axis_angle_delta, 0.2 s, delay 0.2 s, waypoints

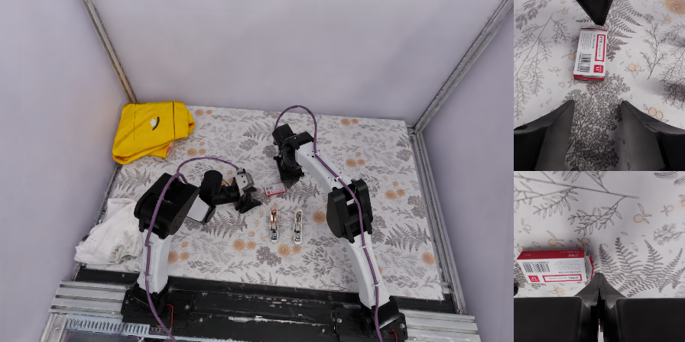R 426 -59 31, 17 5 -98, 31 -95 0, 0. L 377 50 18, 37 -89 -27, -92 -39 2, 52. Camera -106 25 987, 52 3 -86, 8 -100 2

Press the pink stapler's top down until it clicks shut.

right position: -0.8 0.1 4.3; rotation: -0.80 0.57 -0.16 0.2
left position: -3.6 3.9 2.9; rotation: 0.01 -0.01 1.00 20.5; gripper: 5.3
